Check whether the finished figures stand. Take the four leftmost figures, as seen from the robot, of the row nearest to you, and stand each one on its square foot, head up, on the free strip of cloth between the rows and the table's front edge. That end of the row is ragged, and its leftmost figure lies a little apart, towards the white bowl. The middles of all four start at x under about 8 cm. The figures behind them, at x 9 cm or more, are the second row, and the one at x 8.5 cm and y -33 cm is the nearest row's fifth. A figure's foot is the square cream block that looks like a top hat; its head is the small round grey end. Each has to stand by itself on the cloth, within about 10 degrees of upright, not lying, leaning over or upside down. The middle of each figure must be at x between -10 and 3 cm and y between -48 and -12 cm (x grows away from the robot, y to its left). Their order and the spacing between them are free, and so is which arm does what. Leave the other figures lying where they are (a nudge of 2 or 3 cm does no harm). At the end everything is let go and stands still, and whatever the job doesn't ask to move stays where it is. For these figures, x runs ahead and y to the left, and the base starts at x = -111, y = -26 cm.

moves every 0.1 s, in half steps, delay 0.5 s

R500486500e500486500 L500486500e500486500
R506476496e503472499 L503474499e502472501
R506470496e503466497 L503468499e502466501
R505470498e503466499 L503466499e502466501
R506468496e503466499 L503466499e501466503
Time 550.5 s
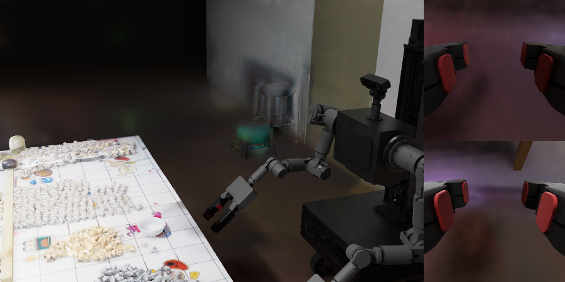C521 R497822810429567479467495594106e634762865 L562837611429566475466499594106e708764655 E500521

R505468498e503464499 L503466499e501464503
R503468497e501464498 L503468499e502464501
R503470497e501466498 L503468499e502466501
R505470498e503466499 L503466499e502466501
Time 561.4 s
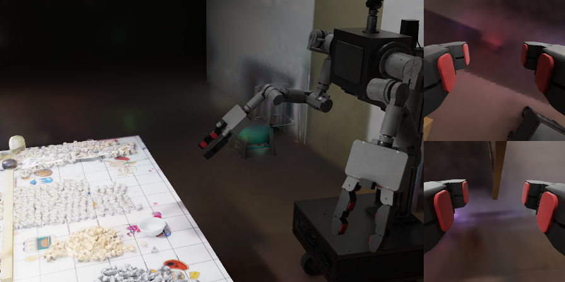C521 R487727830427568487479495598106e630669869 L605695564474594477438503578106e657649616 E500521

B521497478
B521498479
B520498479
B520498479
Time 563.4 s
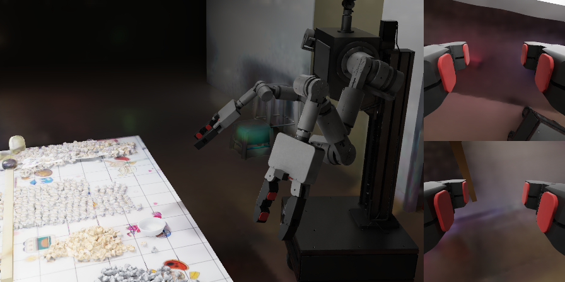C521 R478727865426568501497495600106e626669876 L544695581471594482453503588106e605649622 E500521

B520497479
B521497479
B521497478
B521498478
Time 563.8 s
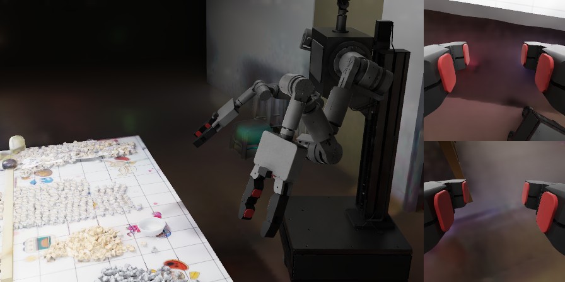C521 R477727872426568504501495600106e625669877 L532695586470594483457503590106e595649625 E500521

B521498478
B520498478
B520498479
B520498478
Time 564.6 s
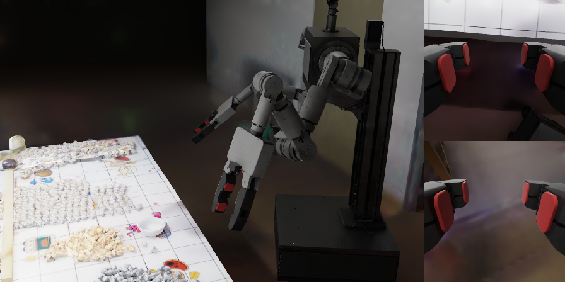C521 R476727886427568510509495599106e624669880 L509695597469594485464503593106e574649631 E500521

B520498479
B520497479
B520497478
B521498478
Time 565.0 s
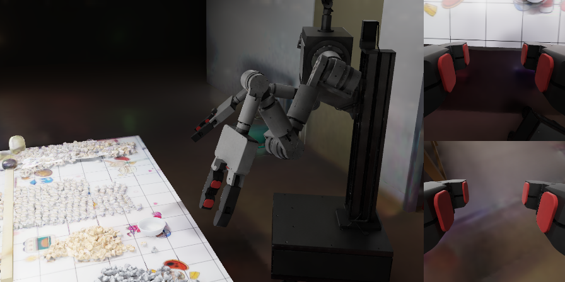C521 R476727893427568512513495599106e624669882 L498695603468594487467503595106e564649634 E500521

B521498478
B521498478
B521498479
B521498479
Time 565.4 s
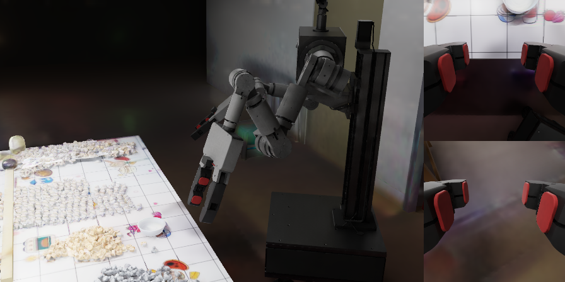C521 R476727900428568515516495599106e623669883 L487695610468594488471503596106e555649638 E500521

B520498478
B520498478
B520498478
B520498478
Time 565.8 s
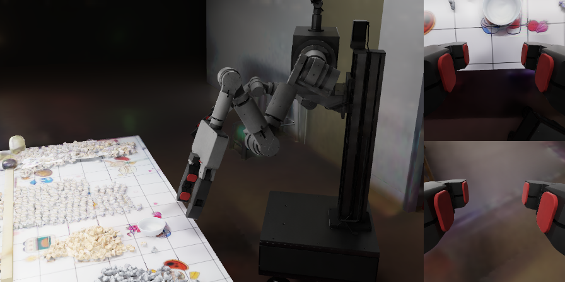C521 R476727907428568518520495598106e623669885 L476695617467594489475503597106e545649642 E500521

B521498479
B521498478
B521498479
B521498479
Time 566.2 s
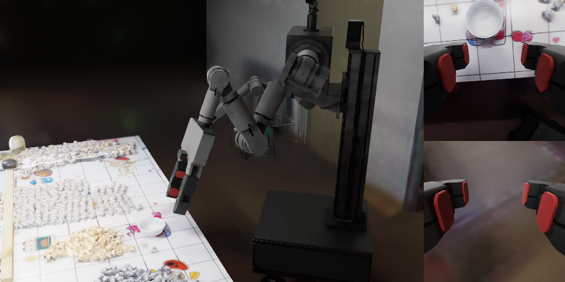C521 R477727914429568521524495597106e622669886 L466695624467594490478503598106e535649647 E500521

B520498478
B520498478
B520498478
B520498478
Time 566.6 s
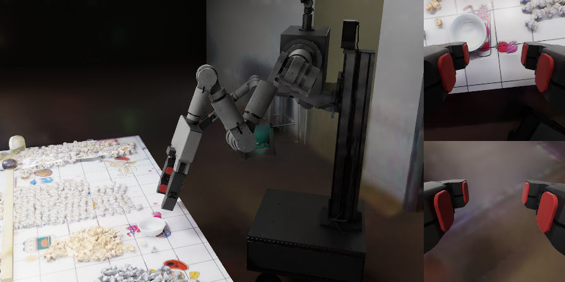C521 R478727921430568523527495596106e622669888 L456695632466594491482503598106e526649652 E500521

B521498478
B516499484
B511500490
B506500494
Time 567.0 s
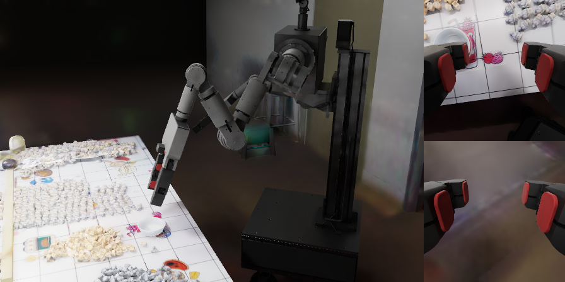C521 R479727928431568526531495595106e622669890 L446695640466594493486503599106e517649658 E500521

hold
hold
hold
hold
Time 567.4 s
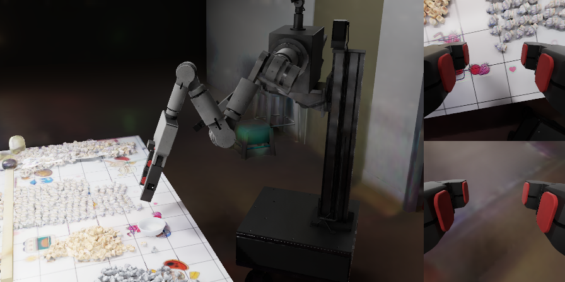C521 R480727935432568528534495594106e622669891 L438695647466594494489503599106e510649662 E500521

hold
E758582
E758582
E711534
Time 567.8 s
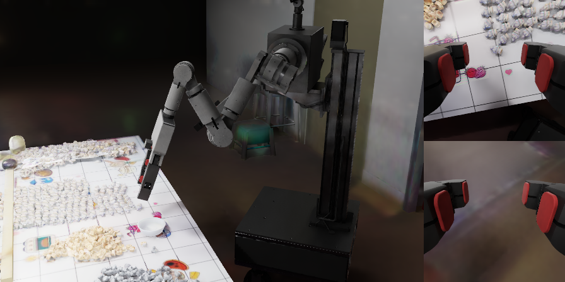C521 R481727936432568529535495594106e622669891 L437695648466594494490503599106e508649663 E506525

E640505
E568501
E516500
hold
hold
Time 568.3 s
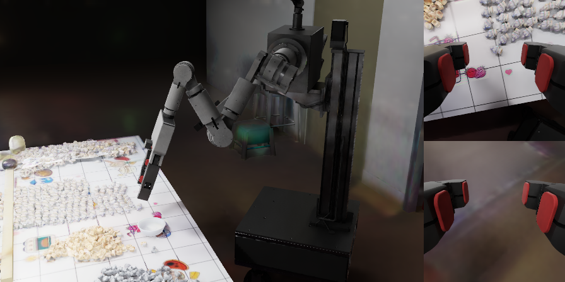C521 R481727936432568529535495594106e622669891 L437695648466594494490503599106e508649663 E531536

L501506498503484495500
L499510497502470492500
L499516495504450486500
L501522491508432479500
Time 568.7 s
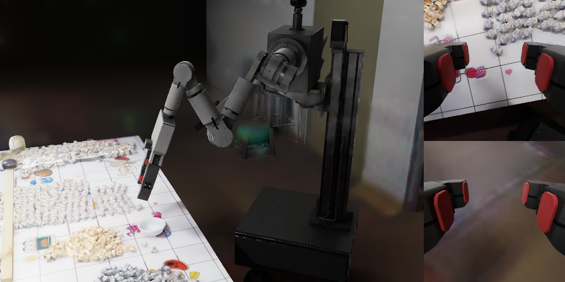C521 R481727936432568529535495594106e622669891 L437695648466594494490503599106e508649664 E551537

L499522490514418480500
L497520493517412480500
L496518495519418484500
L496514495521424489500
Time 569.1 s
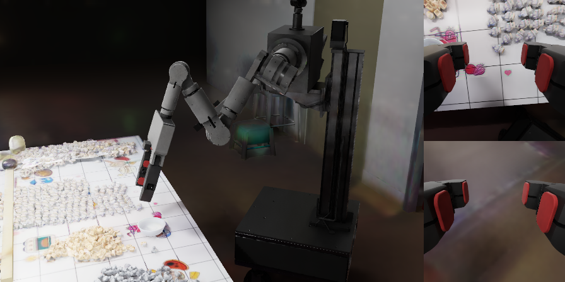C521 R481727935432568529535495594106e622669891 L437697647474596490467502594106e503646667 E551537

L498510499516444493500
L498506499509464496500
L499504497504482498500
hold
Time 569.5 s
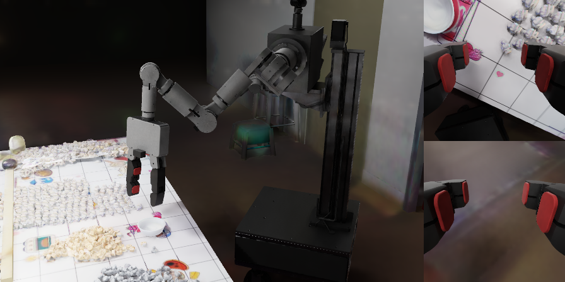C521 R481727936432568529535495594106e622669891 L437703646496600493419501558106e492636673 E552537

hold
hold
L517504494
L535510488499498502500
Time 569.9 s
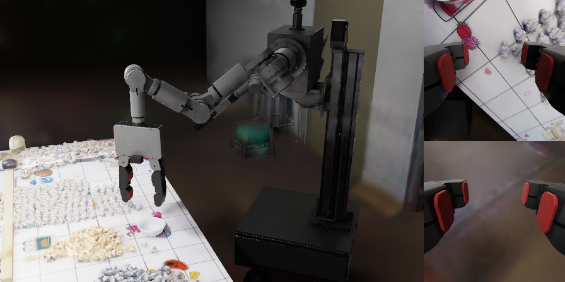C521 R481727936432568529535495594106e623669891 L437705646501600500405501531106e488629673 E552537

L532516489
L526518492500496500500
L514520497
L504522500
L507514500
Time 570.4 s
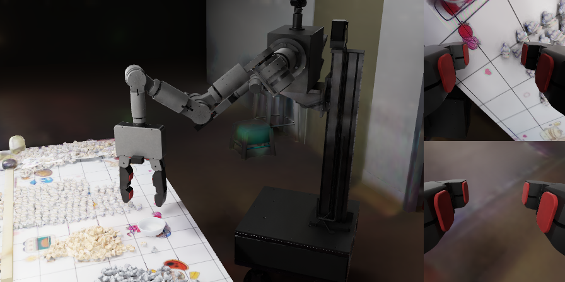C521 R482727936432568529535495593106e623669891 L439705645500600500405500530106e489631673 E552537

L511504497
L522500494
L532500493
L538500490
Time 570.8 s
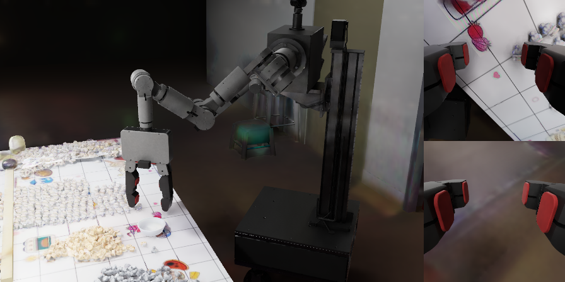C521 R482727936432568529535495593106e623669891 L443710644500600500404500529106e492636673 E552537

L543500491
L537500492e511514509
L527500493e506508510
L515492498
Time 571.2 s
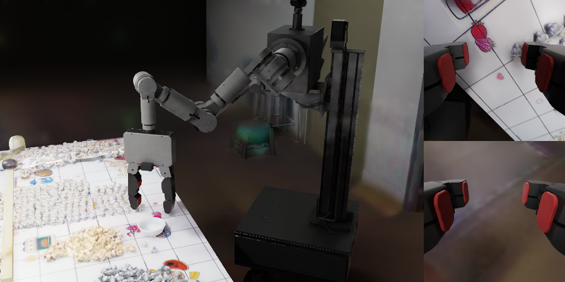C521 R482727936432568529535495593106e623669891 L447710643499600500404499528106e494638673 E552537

L507482500
L493484500
L480488502
L467494504
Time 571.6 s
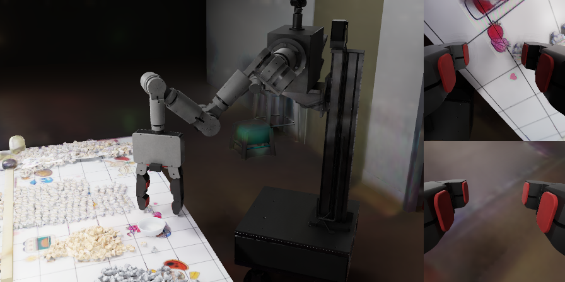C521 R482727936432568529535495593106e623669891 L454710641499600500404499528106e496641674 E552537

L459500503
L476500502
L493498500e494492510
Le497496510
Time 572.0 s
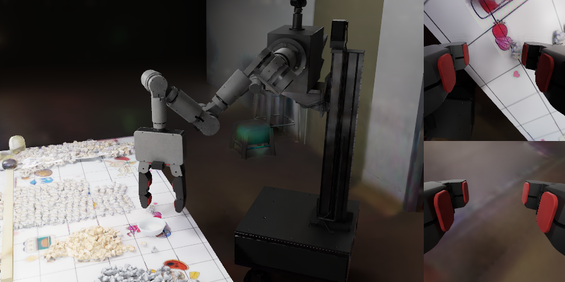C521 R482727936432568529535495593106e623669891 L454707642500600500404500529106e495640674 E552537

hold
hold
hold
L497502501500504500500
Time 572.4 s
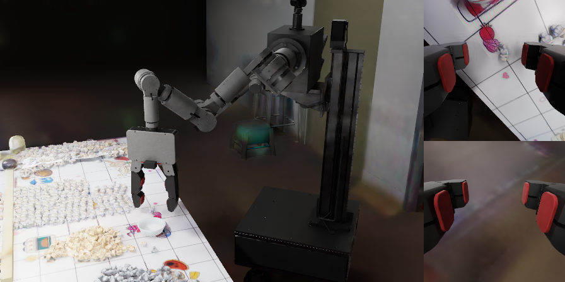C521 R482727936432568529535495593106e623669891 L448707642500600499404500528106e493637674 E552537

L493502500500508500500
L489508498500512500500
L489516498500514500500
L493518500500508500500
L497518501
